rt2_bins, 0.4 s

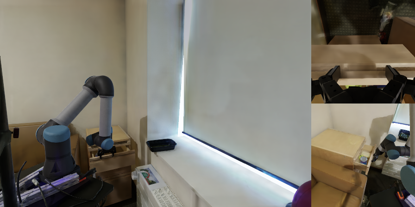R 444 106 -82, 21 27 -94, -80 60 0, 85. Camera -458 -813 531, 88 45 -13, 46 -89 1

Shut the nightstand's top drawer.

0 140 143 128 128 128 128 0
